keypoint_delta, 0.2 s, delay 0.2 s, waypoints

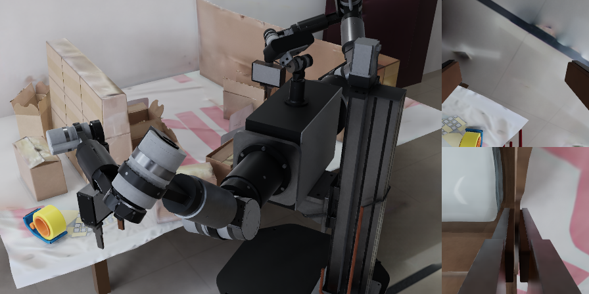R 202 1056 2207, 0 100 0, 84 0 -55, 3. L -275 897 1096, 1 100 0, -48 0 -88, 74. Base. Head -22 47. Camera 1191, 0 51 86, 100 0 0

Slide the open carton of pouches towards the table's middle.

R500494500505500497497500502 L500500500 B500500499 E501500
